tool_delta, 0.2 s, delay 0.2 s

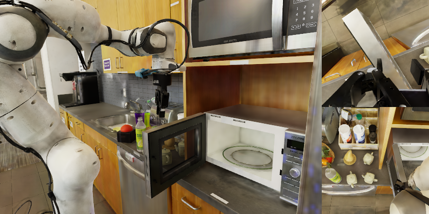R -8 181 796, -8 100 -2, -22 0 97, 48. Camera 504, -1 19 98, 100 4 0

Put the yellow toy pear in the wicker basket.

R486559499501493482539
